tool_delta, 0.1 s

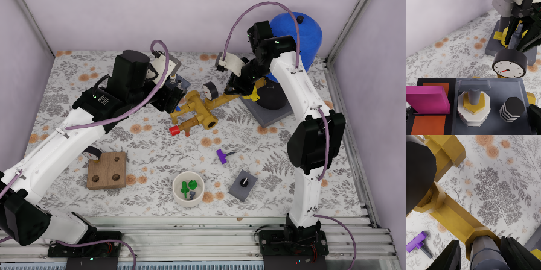R 112 742 591, -48 86 18, 31 -3 95, 31. L -57 636 514, 52 52 68, 78 5 -63, 80. Camera 956, 3 87 49, 100 -4 0

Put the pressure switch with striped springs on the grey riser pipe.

R506501493507504488501 L500500500500500500460
